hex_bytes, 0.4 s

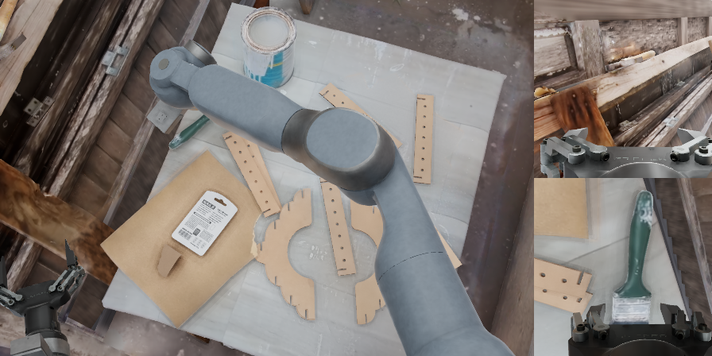R -100 1192 641, 13 93 34, -75 -13 65, 66. L -390 1075 308, -29 28 92, 96 3 29, 103. Camera 1215, 0 93 37, 100 0 0

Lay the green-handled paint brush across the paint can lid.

7FD80486B7FE8087F39E7800800800800800800000
